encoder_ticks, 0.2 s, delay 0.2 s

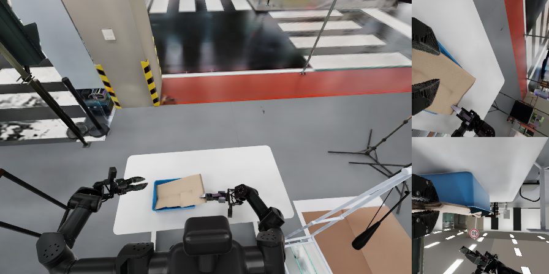R joints -34 -24 43 -54 96 -59 -47, 405 18 76, 8 99 -8, 0 8 100, 10. L joints -40 89 -54 -93 75 12 -54, 454 348 250, 39 -79 -47, -77 -56 30, 41. Camera -47 1 1298, 62 -3 -78, -5 -100 -1
1662,1774,2536,1434,3141,1375,1518,10,1588,3056,1430,995,2900,2185,1430,41

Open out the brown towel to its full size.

1665,1773,2535,1431,3141,1375,1528,0,1592,3086,1424,986,2834,2052,1405,58
